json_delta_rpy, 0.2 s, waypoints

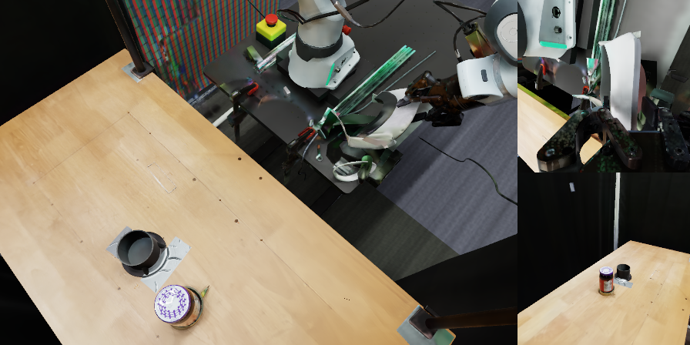R 12 303 165, 14 -51 -85, -23 82 -53, 48. Camera 585 424 785, -30 -33 -89, -75 66 1

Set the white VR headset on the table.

{"arm": {"position": {"x": 0.0, "y": 0.0, "z": -0.1}, "rotation": {"roll": -0.1, "pitch": 0.1, "yaw": 0.1}, "grip": 0.50}}
